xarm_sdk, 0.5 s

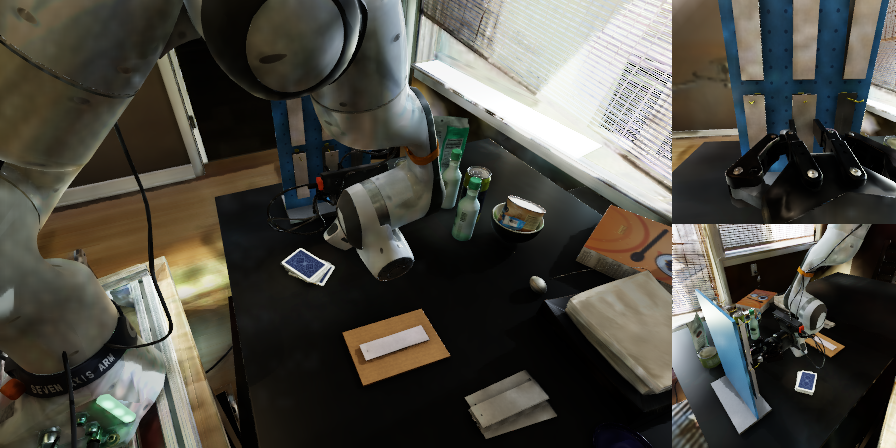R 531 258 150, 21 98 0, 98 -21 1, 31. Camera 160 -400 626, 37 66 -65, 86 -51 -2
arm.set_servo_cartesian([531.4, 257.8, 150.1, 94.6, -89.6, 163.1])
arm.set_gripper_position(294)

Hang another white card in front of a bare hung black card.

arm.set_servo_cartesian([534.2, 261.6, 148.5, 118.4, -89.9, 138.4])
arm.set_gripper_position(0)
